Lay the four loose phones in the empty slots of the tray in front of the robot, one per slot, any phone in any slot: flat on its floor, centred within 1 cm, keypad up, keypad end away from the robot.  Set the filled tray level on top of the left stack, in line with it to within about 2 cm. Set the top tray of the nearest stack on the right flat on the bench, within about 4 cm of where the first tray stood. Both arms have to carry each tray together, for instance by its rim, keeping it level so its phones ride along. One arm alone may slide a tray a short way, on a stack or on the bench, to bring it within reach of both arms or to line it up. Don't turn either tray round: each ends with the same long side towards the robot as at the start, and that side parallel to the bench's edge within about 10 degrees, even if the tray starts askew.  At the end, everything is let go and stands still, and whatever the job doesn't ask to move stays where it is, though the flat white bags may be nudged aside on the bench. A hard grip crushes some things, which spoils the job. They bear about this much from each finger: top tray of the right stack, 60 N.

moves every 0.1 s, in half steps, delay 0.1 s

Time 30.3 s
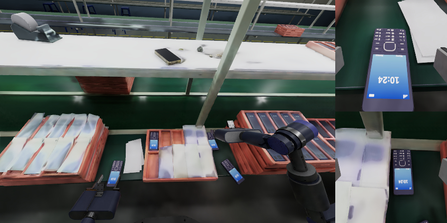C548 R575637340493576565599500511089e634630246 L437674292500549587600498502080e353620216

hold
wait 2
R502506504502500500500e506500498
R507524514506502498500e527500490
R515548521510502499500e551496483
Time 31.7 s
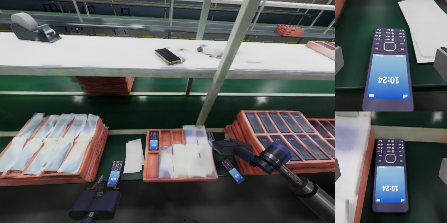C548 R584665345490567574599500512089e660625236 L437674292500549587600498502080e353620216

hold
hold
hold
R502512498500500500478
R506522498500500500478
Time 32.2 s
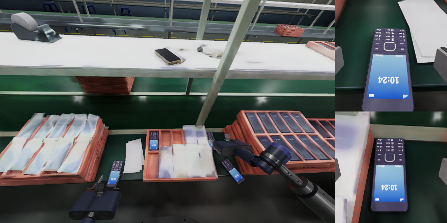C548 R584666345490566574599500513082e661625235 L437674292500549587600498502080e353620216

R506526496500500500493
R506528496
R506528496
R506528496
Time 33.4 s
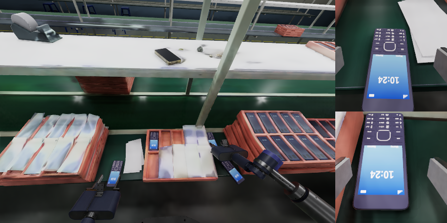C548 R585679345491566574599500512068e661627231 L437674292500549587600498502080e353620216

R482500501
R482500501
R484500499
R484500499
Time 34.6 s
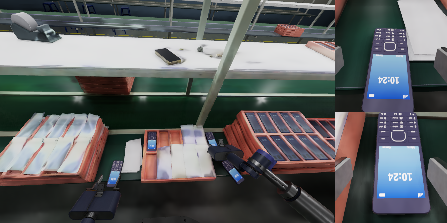C548 R581680345492567574599500511067e656628232 L437674292500549587600498502080e353620216

R506498500
R506498500
R506500500
R506500500
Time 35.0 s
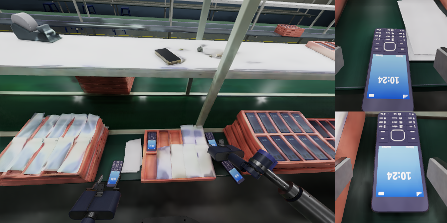C548 R581680345491567574599500512067e657628232 L437674292500549587600498502080e353620216

R506500500
R506500500
R506500500
R506498500
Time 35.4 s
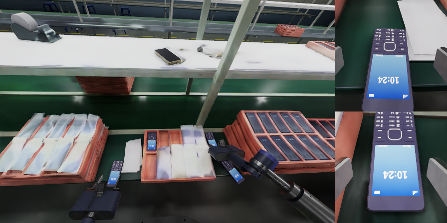C548 R582680345491567574599500512067e658628232 L437674292500549587600498502080e353620216

R506498500
R506500500
R506500500
R506500502
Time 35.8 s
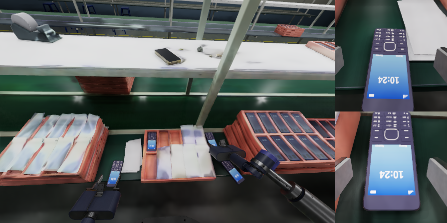C548 R583680345491567574599500512067e659627232 L437674292500549587600498502080e353620216

R504498502
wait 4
R500502500
hold
R500504500
R498508500
R498508498
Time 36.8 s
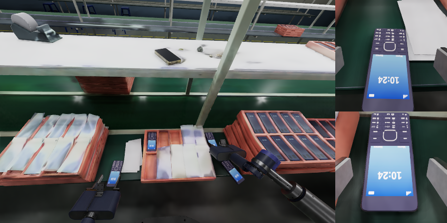C548 R584680345491566574599500512067e659627232 L437674292500549587600498502080e353620216

R498508498
R500508500
R500506500
R498506500
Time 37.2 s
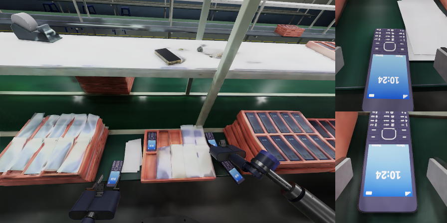C548 R584681345491566574599500512067e659627231 L437674292500549587600498502080e353620216

R498506498
R500506498
R500506500
R498504500
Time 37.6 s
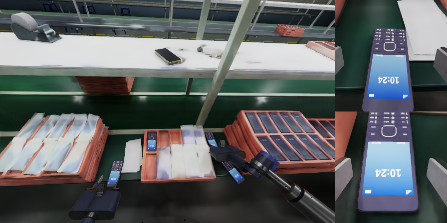C548 R584682345491566574599500512067e659627231 L437674292500549587600498502080e353620216

R498504500
R498506500
R500506500
R500506498
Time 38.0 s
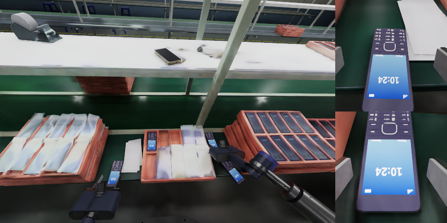C548 R584683345491566574599500512067e659628231 L437674292500549587600498502080e353620216

R500506498
R498504500
hold
hold
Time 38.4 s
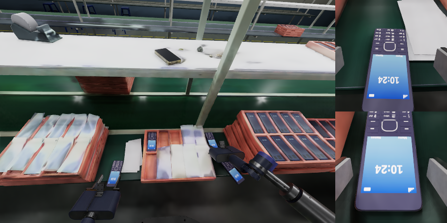C548 R584684345491566574599500512067e658628231 L437674292500549587600498502080e353620216

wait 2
R500500500500500500495
R500500500500500500495
R500500500500500500490
R500500500500500500490
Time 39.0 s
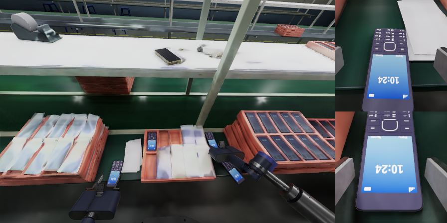C548 R584684345491566574599500512060e658628231 L437674292500549587600498502080e353620216

R500500500500500500490
R500500500500500500490
R500500500500500500495
R500500500500500500495
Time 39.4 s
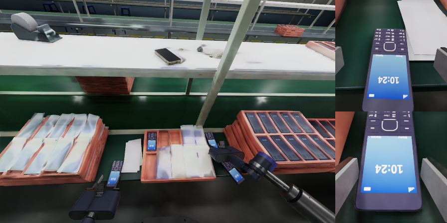C548 R584684345491566574599500512055e658628231 L437674292500549587600498502080e353620216

R500500500500500500495
R500500500500498500505
hold
hold
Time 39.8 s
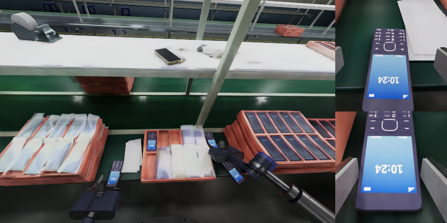C548 R583684345490566574599500513055e658628231 L437674292500549587600498502080e353620216

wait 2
R498488500
R496476500
R496474500
R494472500
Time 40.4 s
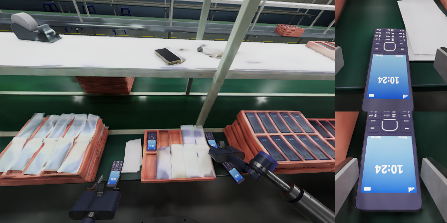C548 R583682344490567574599500513055e659628231 L437674292500549587600498502080e353620216

R494472500
R496474500
R496474502
R496478502
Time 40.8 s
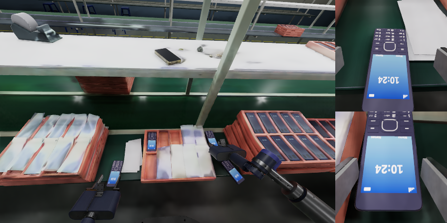C548 R582676344490567574599500513055e658627232 L437674292500549587600498502080e353620216

R496478500
R496474500
R496472502
R496472502
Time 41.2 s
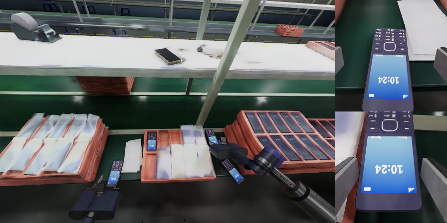C548 R581671344490567574599500513055e658627234 L437674292500549587600498502080e353620216

R496472500
R494472500
R494472500
R496478500
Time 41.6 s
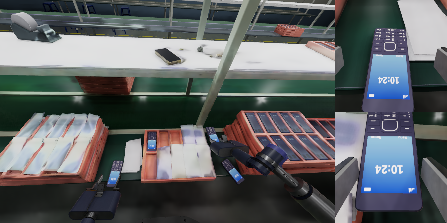C548 R580665344490567574599500513055e657627236 L437674292500549587600498502080e353620216

R496480502
R496474502
R494472500
R494472500e486504503
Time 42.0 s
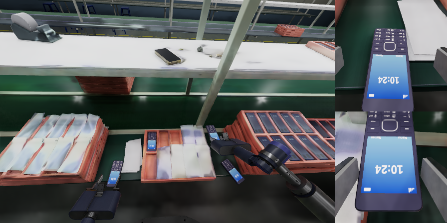C548 R579660344490567574599500513055e657626238 L437674292500549587600498502080e353620216

R494472500e486504503
R494472500
R494472502
R494478502
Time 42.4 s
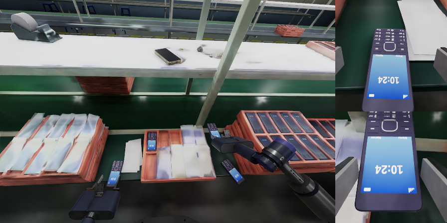C548 R578654344491567574599500512055e655627239 L437674292500549587600498502080e353620216

R498490500
hold
hold
hold
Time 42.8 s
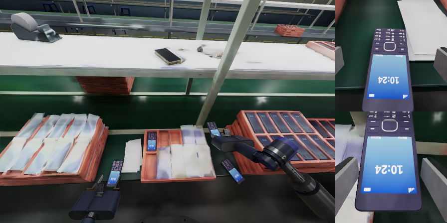C548 R578652344491567574599500513056e653627240 L437674292500549587600498502080e353620216

R490506503500502500500e488504503
R459526508496506504500e455512511
R415548509492508508500e416520523
R375560509490508507500e384520531
R336558502490508505500e354514537
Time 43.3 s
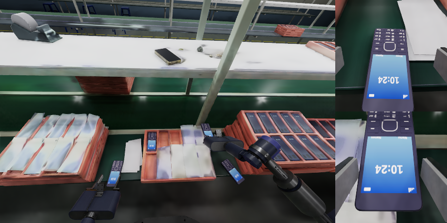C548 R566660346492570571600504507056e641629244 L437674292500549587600498502080e353620216

R314550491494506502500e338502536
R295524484e330488532
R303508472502498496500e336474524
R316486469508498492500e345464517
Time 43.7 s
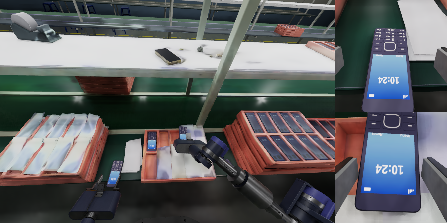C548 R527669344494572569600505503056e609629250 L437674292500549587600498502080e353620216

R346472469512496493500e369460508
R387470475510496495500e408466502
R433476486508498496500e444478501
R472490492e480492499
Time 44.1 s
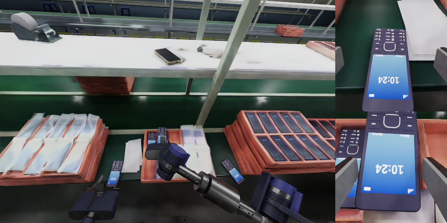C548 R499665338495568574600501505056e584622252 L437674292500549587600498502080e353620216

R494498498
hold
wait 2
R508504502486498505500
R518506505473498510500
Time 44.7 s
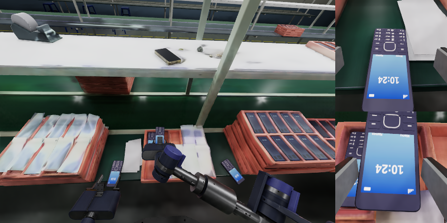C548 R496664337495568573600501506056e582621253 L437674292500549587600498502080e353620216

R522506507469500512500
R522506505469498512500
R522506507471498512500
R520506505471500512500
